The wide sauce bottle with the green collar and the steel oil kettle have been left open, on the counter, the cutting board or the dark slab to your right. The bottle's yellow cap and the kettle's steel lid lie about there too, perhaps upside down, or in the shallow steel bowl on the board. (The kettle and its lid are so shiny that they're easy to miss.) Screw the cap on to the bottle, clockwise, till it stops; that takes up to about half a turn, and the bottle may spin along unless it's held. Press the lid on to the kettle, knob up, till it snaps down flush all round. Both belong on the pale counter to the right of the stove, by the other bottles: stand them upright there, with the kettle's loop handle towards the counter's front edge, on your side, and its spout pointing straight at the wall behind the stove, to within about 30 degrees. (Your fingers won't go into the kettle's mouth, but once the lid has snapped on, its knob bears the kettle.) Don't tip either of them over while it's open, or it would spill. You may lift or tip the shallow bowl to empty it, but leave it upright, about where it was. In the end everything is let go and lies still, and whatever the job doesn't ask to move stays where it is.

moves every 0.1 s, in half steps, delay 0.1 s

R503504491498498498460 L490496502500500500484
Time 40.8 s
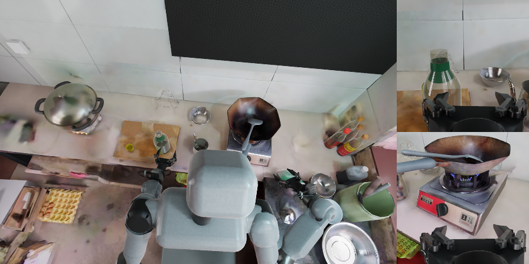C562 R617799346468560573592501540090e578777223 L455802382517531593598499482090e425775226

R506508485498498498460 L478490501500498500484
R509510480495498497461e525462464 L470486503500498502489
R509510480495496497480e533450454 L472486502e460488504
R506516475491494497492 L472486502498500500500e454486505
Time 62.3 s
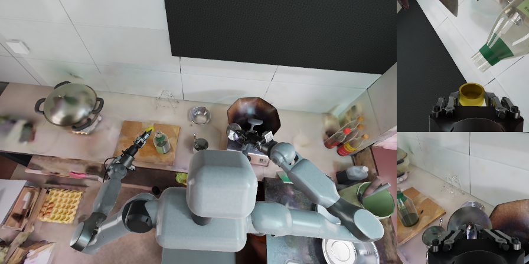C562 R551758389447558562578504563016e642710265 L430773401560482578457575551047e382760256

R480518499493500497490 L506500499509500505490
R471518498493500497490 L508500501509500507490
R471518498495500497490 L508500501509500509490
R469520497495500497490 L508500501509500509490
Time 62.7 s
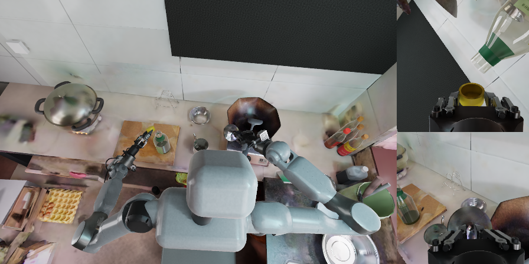C562 R547761389450561561579504562016e642710272 L432773401562480576453568556047e382762257

R469522497493500497490 L508500501509500507490
R477514496 L504500501505500503490
R479514495495498497490 L502502502507500503490
R481520495495500495490 L504502501509500507490
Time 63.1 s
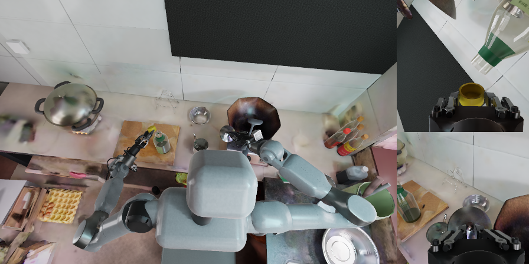C562 R543764389452565559579504561016e642711279 L433772401563478575451563560047e383763258

R473522494493498497490 L506502501509500507490
R472524492493500497490 L506500501509500507490
R475524496493500497490 L506502501509500507490
R470524493493498497490 L506502501511500506490
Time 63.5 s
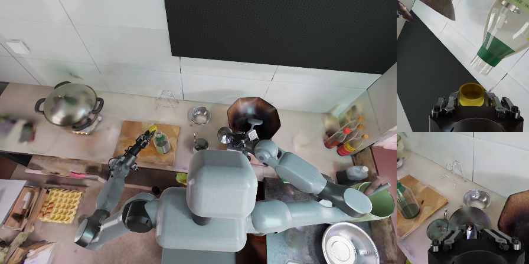C562 R539769389454568557580504560016e641712285 L435772401564476573448556565047e384764260

R483516497 L504502499507500503490
R483516495495500497490 L502504502505500503490
R483522495493502495490 L504502501509500507490
R474524492493498495490 L506502501511500506490
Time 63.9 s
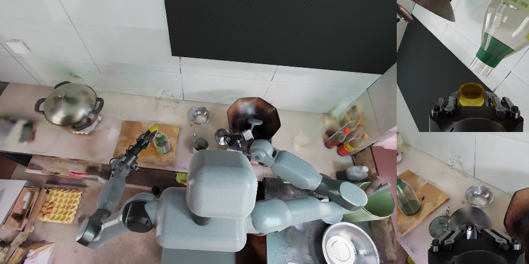C562 R536772388456571555581504559016e640713292 L436772401566474571446549568047e385765261

R477524494493498497490e490486540 L506504501509500507490
R479524493493500497490e489482542 L504504501509500507490
R481520497493500495490 L504502501511500506490
R484510499 L502504502507498503490
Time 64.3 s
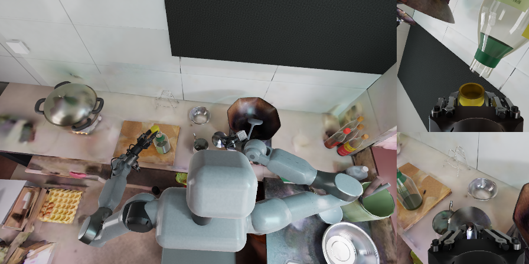C562 R532777387458575551581505559016e638712299 L438772401567472568444541572047e386767263

R486512498497500496490 L502504500507498503490
R485520496495500495490 L502504500509500505490
R476524492493500495490e483476545 L502504502509500507490
R477526494493500495490e481470546 L502504502509498507490
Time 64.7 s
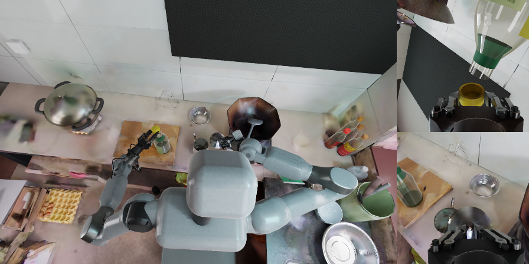C562 R529781386461578549581505558016e636711306 L439772401568470567442535574047e387769264

R479520495493498495490 L504504501511498504490
R479520497493500495490 L506506501511500504490
R488512498 L502504502507500503490
R485514494495498497490e482472529 L498504502507498505490
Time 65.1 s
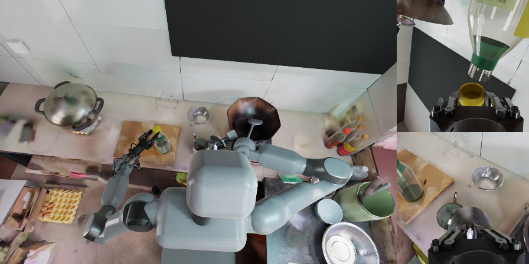C562 R525784385463581546581504558016e632707314 L440772400569468565441527576047e388771266

R485520494493500495490e477466536 L500504500509498507490
R481520497495500493490 L502506500509500505490
R479520495495500495490 L502506502509500505490
R479522493493500497490 L502506502509498505490
